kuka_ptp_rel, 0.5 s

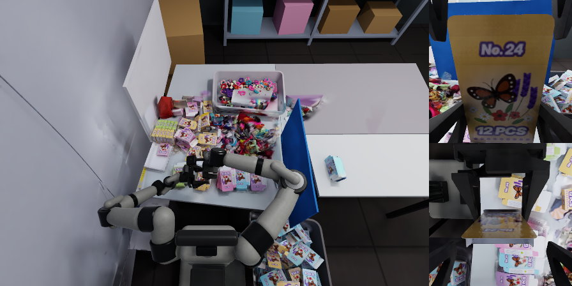R joints -89 38 -70 -120 42 65 -49, 349 16 295, -1 20 -98, 100 3 -1, 89. L joints -37 63 -71 -106 53 -39 -47, 347 26 221, 3 -100 6, -100 -3 0, 64. Camera -86 -30 1300, 50 1 -86, 1 -100 -1

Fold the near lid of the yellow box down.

R: PTP_REL {A1 -0.04, A2 -0.11, A3 -0.04, A4 0.02, A5 0.18, A6 0.03, A7 0.17}
R: GRIP(90.0)
L: PTP_REL {A1 -0.10, A2 0.17, A3 -0.05, A4 -0.06, A5 0.06, A6 -0.04, A7 -0.12}
L: GRIP(53.3)
